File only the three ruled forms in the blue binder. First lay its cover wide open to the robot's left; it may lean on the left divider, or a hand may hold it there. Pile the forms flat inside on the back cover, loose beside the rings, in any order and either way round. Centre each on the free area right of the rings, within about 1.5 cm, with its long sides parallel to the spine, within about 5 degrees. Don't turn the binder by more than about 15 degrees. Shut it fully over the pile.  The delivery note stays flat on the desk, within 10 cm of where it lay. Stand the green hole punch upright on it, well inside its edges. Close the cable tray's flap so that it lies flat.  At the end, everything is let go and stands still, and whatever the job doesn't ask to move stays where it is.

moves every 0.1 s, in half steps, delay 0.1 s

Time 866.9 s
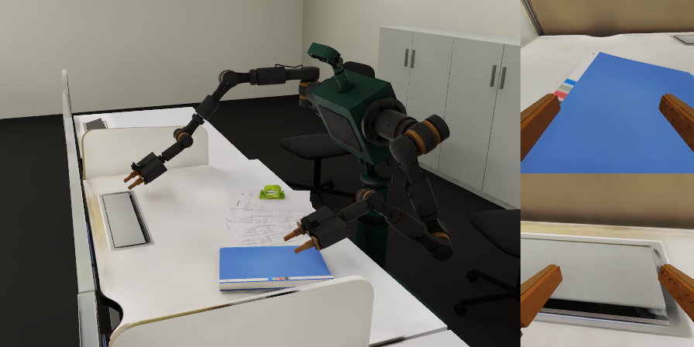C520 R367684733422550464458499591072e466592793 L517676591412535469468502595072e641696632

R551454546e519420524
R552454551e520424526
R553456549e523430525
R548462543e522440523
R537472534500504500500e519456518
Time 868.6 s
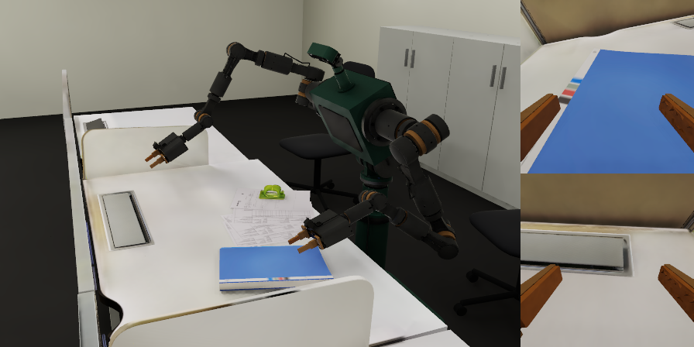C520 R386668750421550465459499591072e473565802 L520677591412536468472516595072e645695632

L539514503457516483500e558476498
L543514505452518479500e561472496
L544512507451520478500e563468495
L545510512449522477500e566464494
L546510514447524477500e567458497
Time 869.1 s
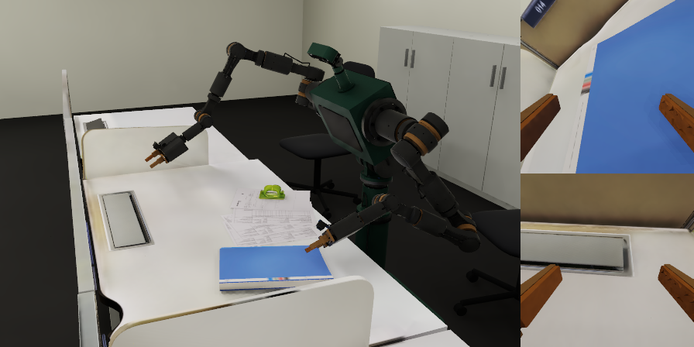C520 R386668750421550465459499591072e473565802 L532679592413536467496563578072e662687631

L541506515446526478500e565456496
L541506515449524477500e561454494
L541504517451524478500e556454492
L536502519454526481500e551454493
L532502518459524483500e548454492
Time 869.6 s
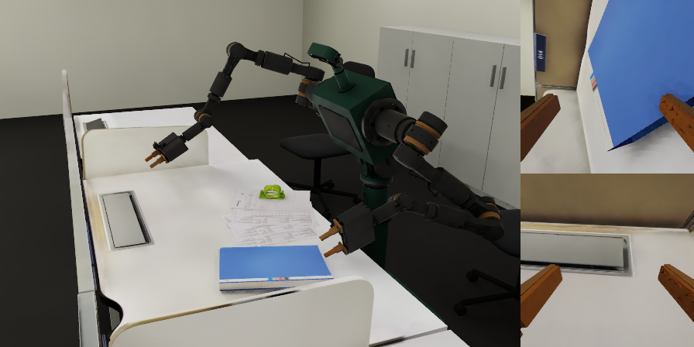C520 R386668750421550465459499591072e473565802 L542679596413537469526590534072e678676628

L526500518463522485500e537460492
L522500516469518487500e530466494
L519500513474516489500e525472501
L513500511482512491500e515486522
L507502509489508496500e506506553
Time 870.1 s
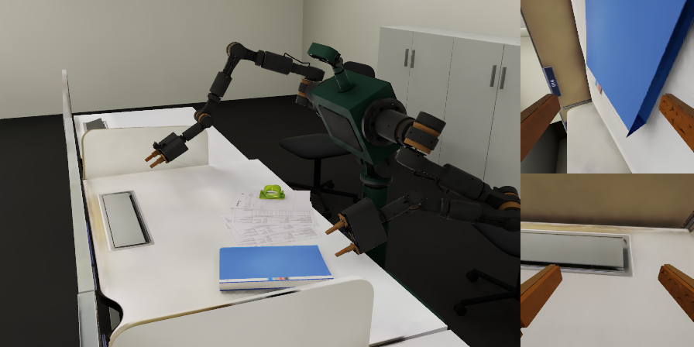C520 R386668750421550465459499591072e473565802 L548679599412539472540592502072e688665621

L502502505e499520578
Le497520563
Le494520557
Le494520559
Le494520559
L494510500
L487518500
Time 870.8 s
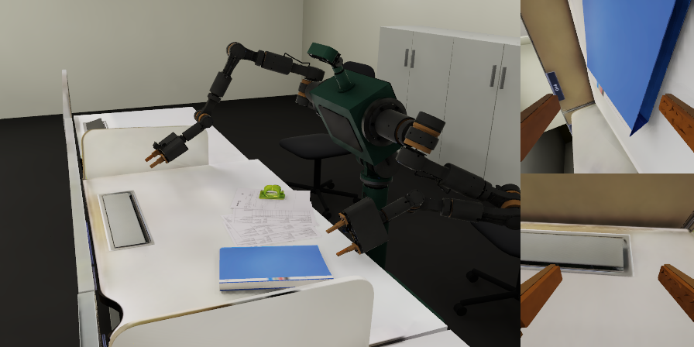C520 R386668750421550465459499591072e473565802 L549679600412539473542591496072e689663619

L484520498e484514479
L484522498e483514477
L484522498
L490512498
L485506499
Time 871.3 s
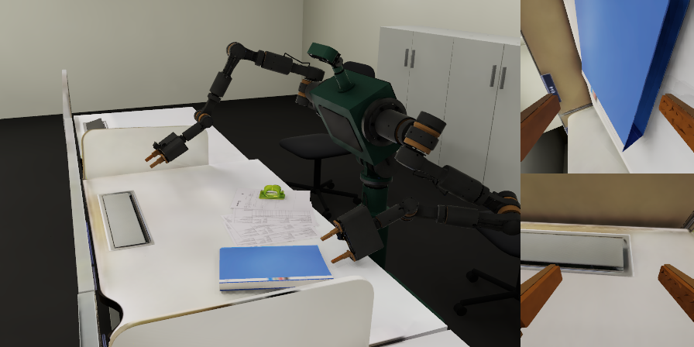C520 R386668750421550465459499591072e473565802 L545685600412540473542591496072e685667616

L477508498502498501500
L473508499
L473508499e468522470
L475508499e472516466
L487490500502500513500
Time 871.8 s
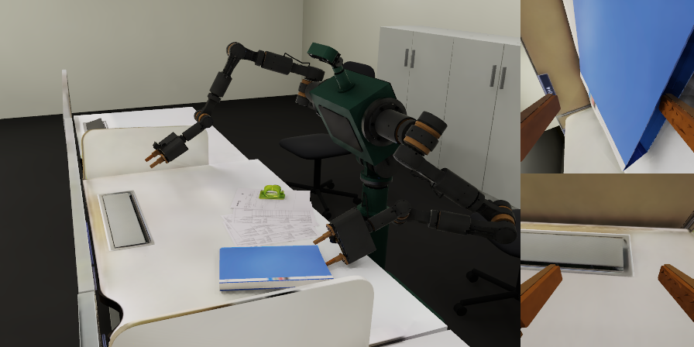C520 R386668750421550465459499591072e473565802 L539687600412540473542591497072e680672614

L499472497508496526500
L506486494507496517500
L505486491510496520492
L505480493518494528492
L507484488523492523484
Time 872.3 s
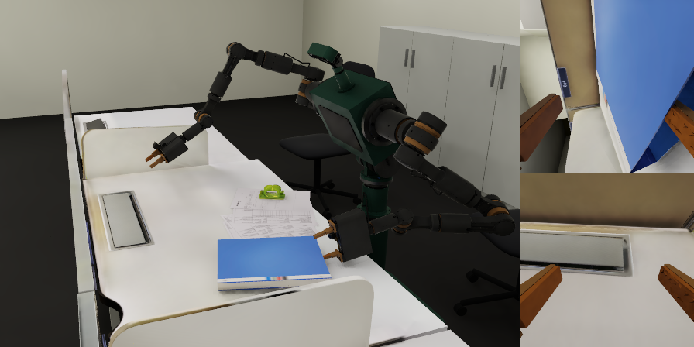C520 R386668750421550465459499591072e473565802 L538682600406524474524597503069e682672625

L505486487529492521484
L504486489531494520484
L504486489530496517484
L504482489531498515484
L502480490533498514484
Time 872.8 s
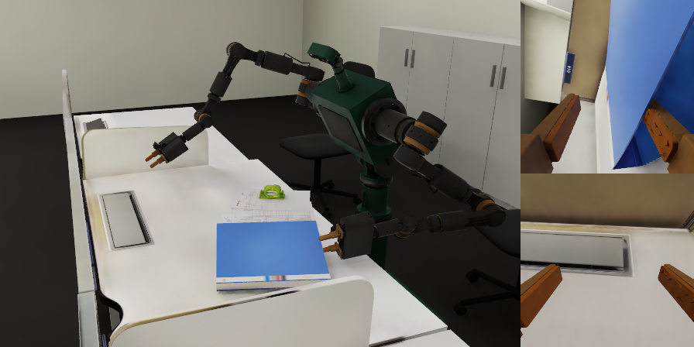C520 R386668750421550465459499591072e473565802 L539678597404512474502594534039e681672642

L500476489529500508484
L500474489524500504484
L501476492522500504485
L502478490523500502488
L501480485523502502491
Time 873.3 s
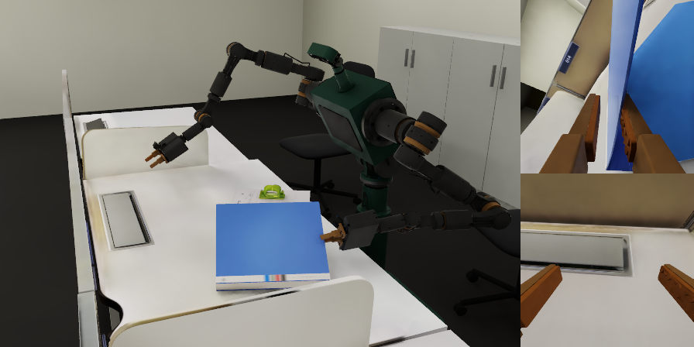C520 R386668750421550465459499591072e473565802 L539671594404512476495582558010e682671634

L499478485523502502494
L500480481523500502500
L501482479521500501500
L501484479521500501500e508476443
L500488487515502501500e507480458
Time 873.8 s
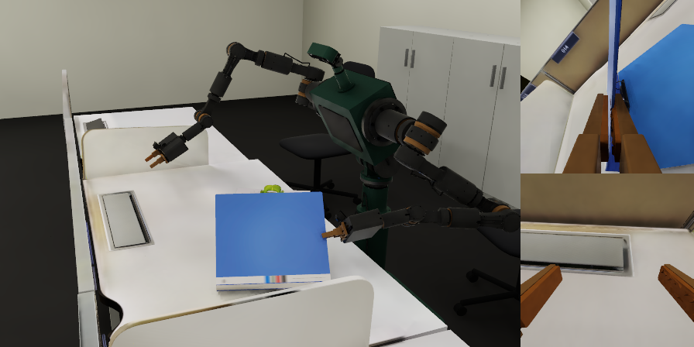C520 R386668750421550465459499591072e473565802 L540666588404516479494566575002e684668621

L501494485513502500500
L502492477516500502500
L501492475516500502500
L502492477516500502500
L502494475517500500500
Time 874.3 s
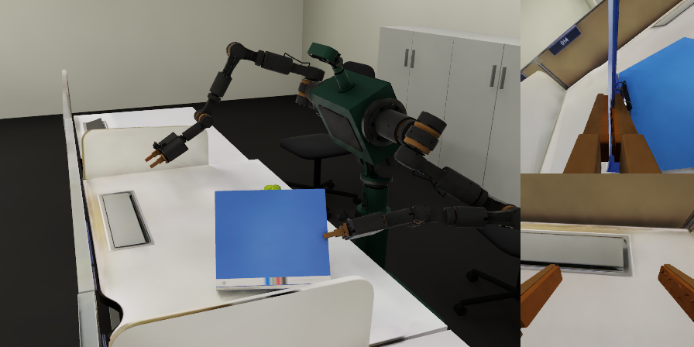C520 R386668750421550465459499591072e473565802 L540664583403517482494554584001e686662611

L501496473517500500500e506468460
L501496473516500502500
L502498475516500502500
L503498474517500500500
L501500473517500500500
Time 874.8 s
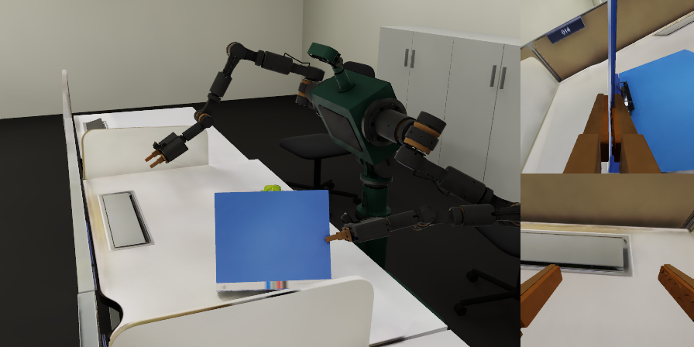C520 R386668750421550465459499591072e473565802 L541663576403519485493538592002e687655603

L501502475516502502500
L503502474516500502500
L501502473519500500500
L501504473519500500500
L503504474517500500500
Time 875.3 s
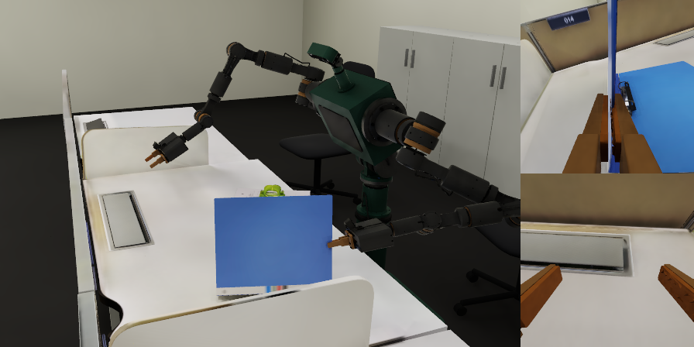C520 R386668750421550465459499591072e473565802 L541664569403520489493521598002e687647595

L502504477516502502500
L501506475516502502500
L501508473517500500500
L502508475517500500500
L502508475517500500500
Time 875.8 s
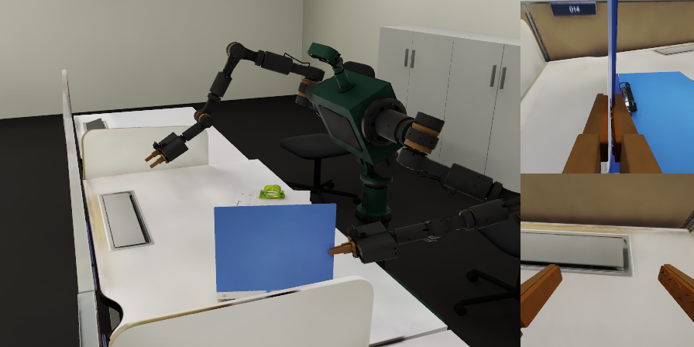C520 R386668750421550465459499591072e473565802 L542665561402520493493503600002e686640588

L502508475517500500500
L502506475519500500500
L501508475519500500500
L501508479515500501500
L501508479516500502500
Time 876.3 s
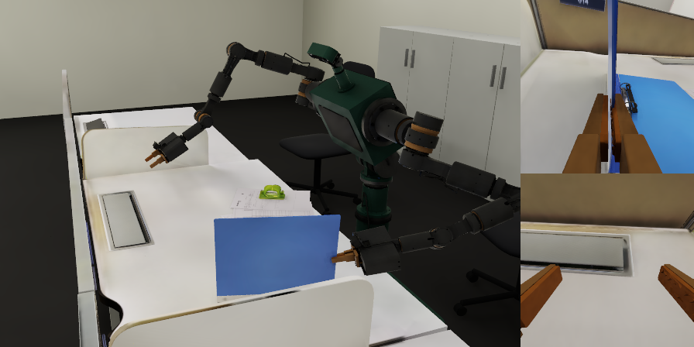C520 R386668750421550465459499591072e473565802 L542667555402520496493485599002e684632581

L501508475519500500500
L502508475519502500500
L502508482515502499500
L500510481515500499500
L502512477521500501500
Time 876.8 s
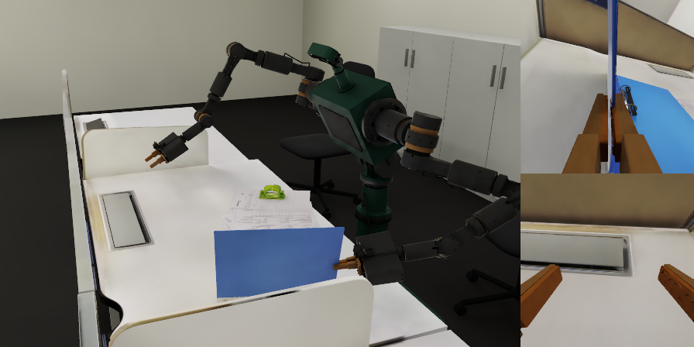C520 R386668750421550465459499591072e473565802 L543668548402519500494469595002e681626576

L502512475521500501500
L502510482515500499500
L500510483517498500514
L501516479523496500507
L500514481522498499500
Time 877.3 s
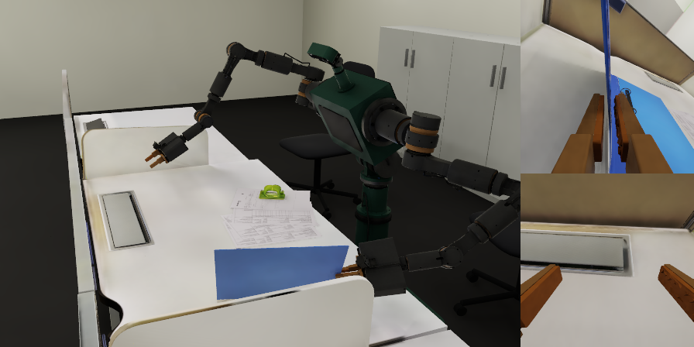C520 R386668750421550465459499591072e473565802 L543671542402518502493451587008e677623571

L495516483522490497514
L493520483527480495517
L493514483527482497524
L494512481522486497515
L495512483518488498507
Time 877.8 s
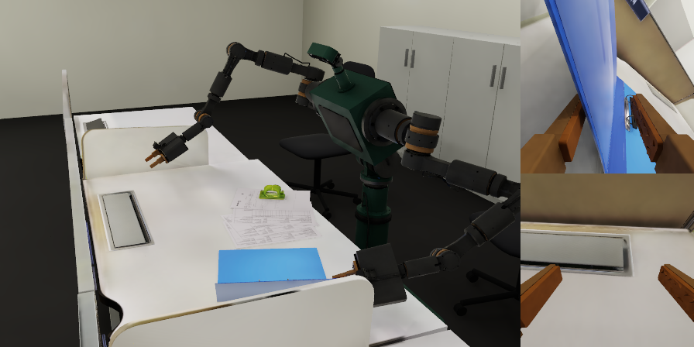C520 R386668750421550465459499591072e473565802 L542676537403522494481432571035e676624570

L507508488511494500500
L519508490506500500500
L523512489505500498500
L523512489505498498500
L522510491504500499500
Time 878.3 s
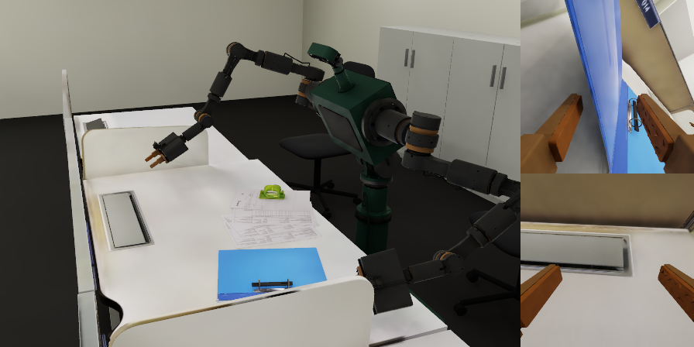C520 R386668750421550465459499591072e473565802 L546678534403523492477426563038e676623570

L515508493
L514496497
L516484502
L518482502
L519480500
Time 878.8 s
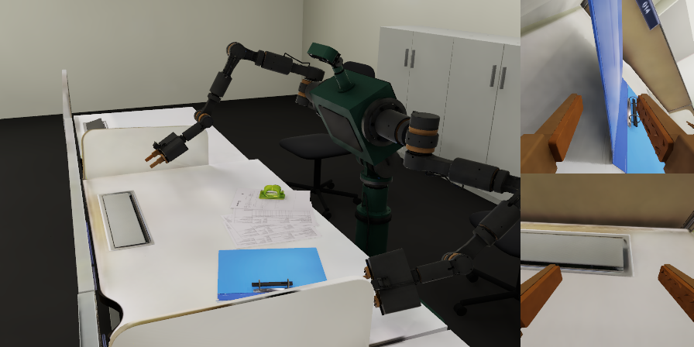C520 R386668750421550465459499591072e473565802 L550677532403524493477425562038e678620571

L519480500
L518482502
L518482502
L516486502
L506494500
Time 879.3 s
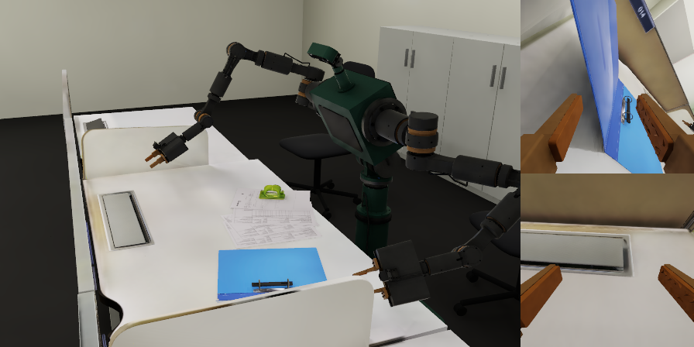C520 R386668750421550465459499591072e473565802 L555671533403524493477425562038e682616574

hold
hold
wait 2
L498498506499500497500e502494501
L487492523497502490500e501480498
L474486548493506485500e496462494
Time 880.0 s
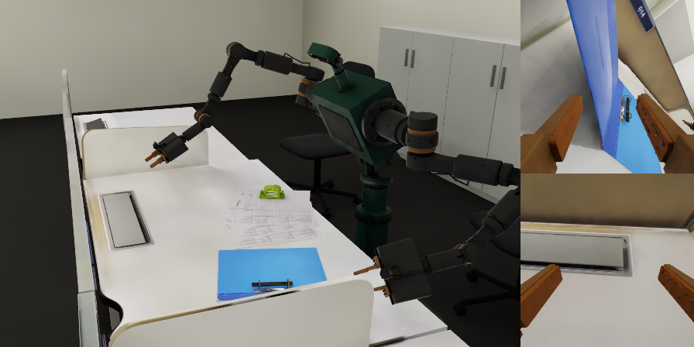C520 R386668750421550465459499591072e473565802 L555671533403524493476425562038e682615575

L465486573488512479500e491448490
L464492600489516473500e485442488
L472498620489520471500e481442487
L483502630491524471500e479448486
L495508619491522473500e479458488
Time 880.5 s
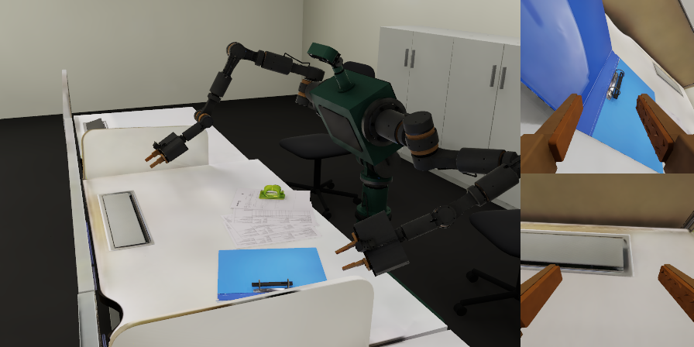C520 R386668750421550465459499591072e473565802 L547667554410544500469438572038e680601572

L503508599492518480500e483470489
L504506561496510488500e489484494
L503504522499504496500e495496496
L501502504
hold
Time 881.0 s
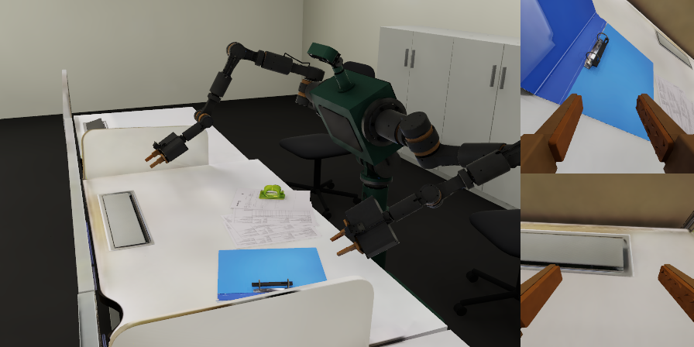C520 R386668750421550465459499591072e473565802 L547669575419558508470447579038e676594570

hold
hold
L497502501e497502497
L487506508504500499500e490512488
L476514515510500497500e477524477
L463522525511502498500e463538466
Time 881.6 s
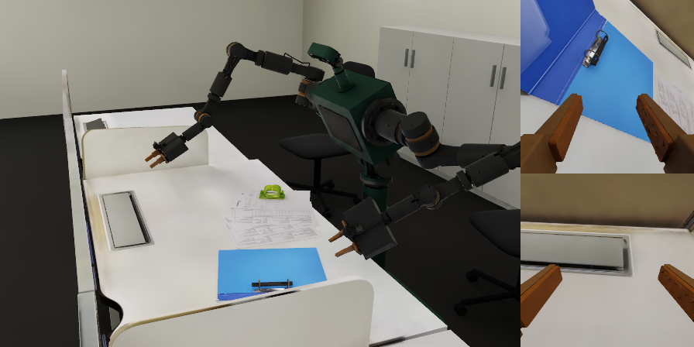C520 R386668750421550465459499591072e473565802 L546670576419558509470446579038e675595569

L450526537516504497500e451550459
L439532550517506493500e435558451
L432534565520508492500e418564449
L426532582520510492500e401564450
L423530596519514488500e385562454
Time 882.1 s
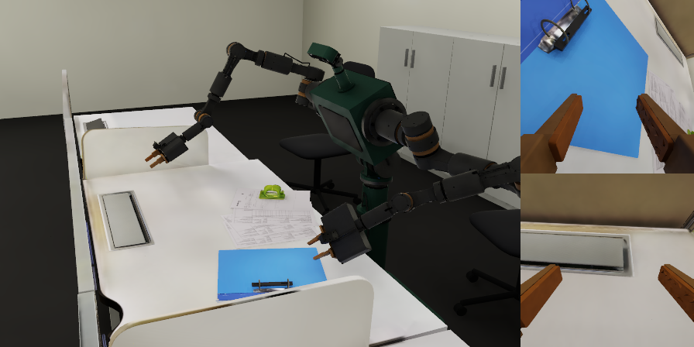C520 R386668750421550465459499591072e473565802 L530679589424561522469436570038e656610557

L423530613516518485500e364558459
L429524626512520483500e351548470
L439522635509526480500e340536483
L449516641506528479500e331524497
L464512647500530477500e325510514
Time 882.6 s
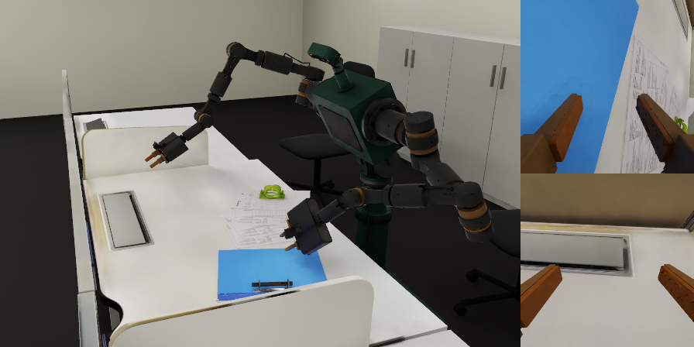C520 R386668750421550465459499591072e473565802 L513687620442569542469433567038e619623549

L480510644494532476500e324494528
L495508638487532476500e328480547
L508508624480532478500e336468560
L519504613477532481500e348458575
L530504594473530482500e363450585
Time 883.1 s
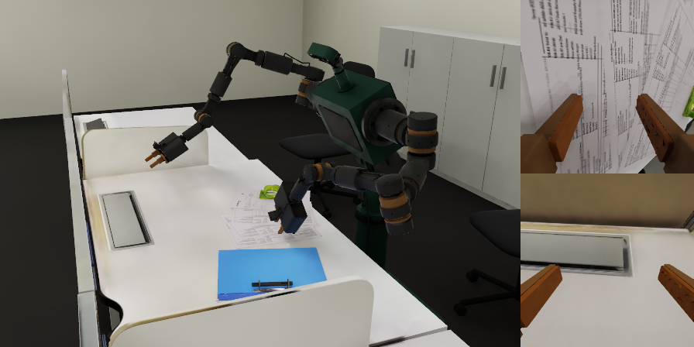C520 R386668750421550465459499591072e473565802 L511691655473585545475448582038e574620559

L535504574468528482500e380444593
L537504558467526486500e397444597
L538504548467526490500e414446597
L535502532467522490500e430448594
L531500520470516494500e445454587
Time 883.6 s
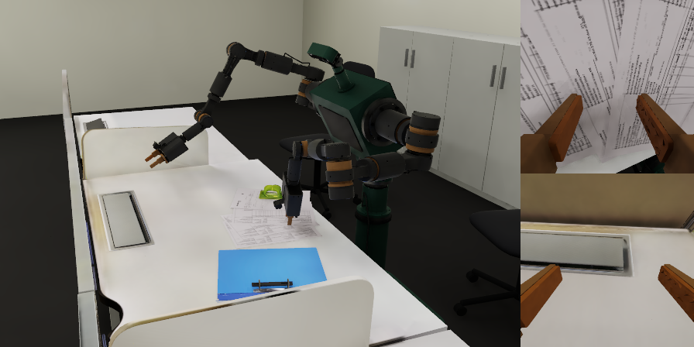C520 R386668750421550465459499591072e473565802 L522693671495598521491479597038e546606583

L525500513474514497500e460460575
L521500507478512496500e471468562
L515498505485508499500e482478544
L506498500492504499500e491488524
Le497496509
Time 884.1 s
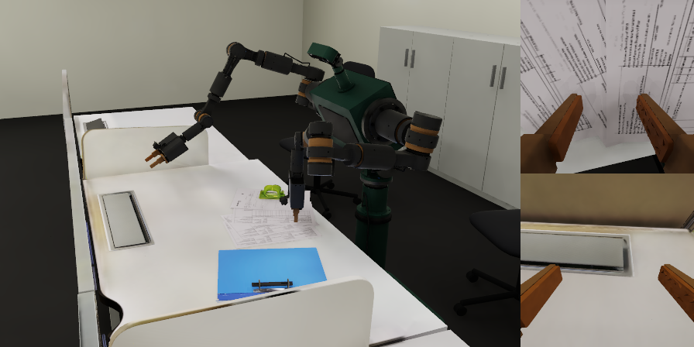C520 R386668750421550465459499591072e473565802 L527693673500600502501498600038e537598599

hold
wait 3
L499512502
L499522504
L501516503
L499512502500498500495
